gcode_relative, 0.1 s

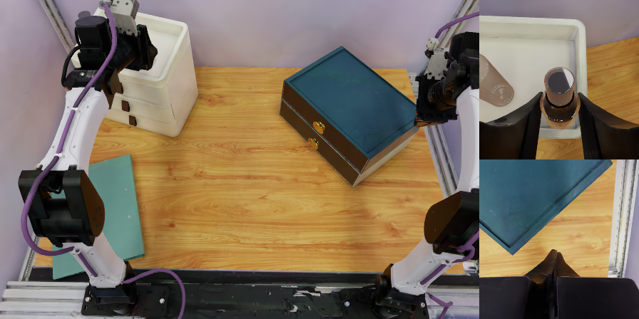R 363 -370 267, 48 -3 -88, -7 -100 0, 0. L 531 268 322, 91 -29 -29, -29 -96 5, 36. Camera -155 30 960, 51 1 -86, 2 -100 0

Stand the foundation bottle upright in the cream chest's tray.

T2 G91 G1 X2.7 Y0.1 Z-6.9 A0.0 B-0.2 C0.0 S29.6
